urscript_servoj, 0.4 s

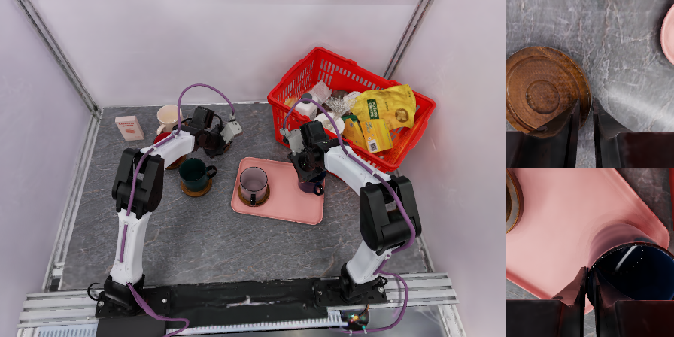R joints 14 98 67 -35 -7 -14, 348 -202 82, 35 21 -91, 50 -86 -1, 6. L joints -22 134 101 -23 19 41, 505 65 25, 38 -50 -78, -89 -42 -17, 12. Camera -138 -13 967, 51 -3 -86, -5 -100 1
servoj([0.2456, 1.7078, 1.1663, -0.6177, -0.1188, -0.2485]) # right
rq_move(238) # right
servoj([-0.3781, 2.3408, 1.7623, -0.4031, 0.3292, 0.7082]) # left
rq_move(217) # left

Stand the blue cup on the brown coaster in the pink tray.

servoj([0.2387, 1.6183, 1.3584, -0.8683, -0.1100, -0.2390]) # right
rq_move(255) # right
servoj([-0.4105, 2.2852, 1.8872, -0.6004, 0.3149, 0.6750]) # left
rq_move(255) # left
